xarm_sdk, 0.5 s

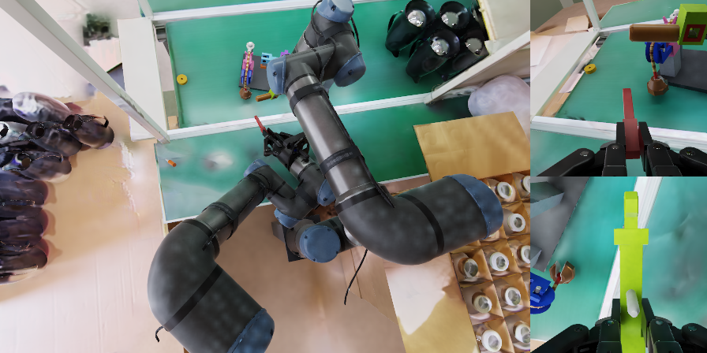R 531 -220 231, -7 25 -97, -97 -26 0, 18. L 396 -139 188, 80 38 -46, 29 -92 -26, 13. Camera 140 -14 994, 13 -11 -99, -18 -98 8
right.set_servo_cartesian([531.0, -220.2, 230.7, 179.9, 14.8, -75.0])
right.set_gripper_position(179)
left.set_servo_cartesian([396.3, -139.3, 187.8, -150.7, -58.4, -7.9])
left.set_gripper_position(129)

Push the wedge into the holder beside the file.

right.set_servo_cartesian([531.0, -220.2, 230.4, 179.8, 14.8, -74.9])
right.set_gripper_position(0)
left.set_servo_cartesian([417.1, -213.7, 228.0, -149.3, -57.5, -12.2])
left.set_gripper_position(0)
